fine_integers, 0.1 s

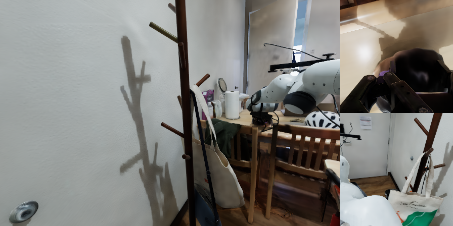R 445 -764 69, 16 -47 -87, 97 -8 22, 59. Camera 297 562 502, 62 -75 -24, -78 -62 -10
44493,-76442,6882,19986,17422,-2600,5949

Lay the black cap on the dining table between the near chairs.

45402,-76017,5484,19817,17582,-2556,2090
